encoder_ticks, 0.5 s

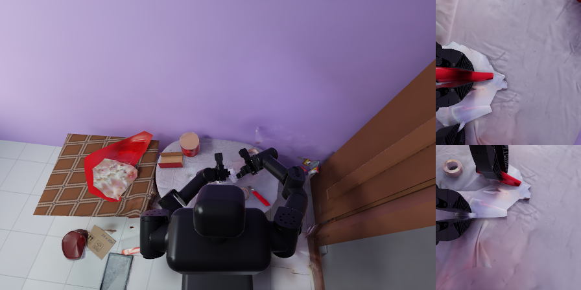R joints -56 -29 79 -60 -74 57 13, 442 -145 17, -2 38 -93, 48 -81 -34, 9. L joints -30 4 -47 -67 85 36 60, 447 -39 21, 30 -11 -95, 11 -98 15, 16. Camera -89 12 1426, 48 -1 -88, 0 -100 1
1409,1713,2947,1363,1210,2695,2197,9,1707,2092,1508,1285,3012,2458,2735,16

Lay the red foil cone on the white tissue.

1409,1713,2947,1363,1210,2695,2198,0,1696,2093,1499,1298,3014,2455,2728,30
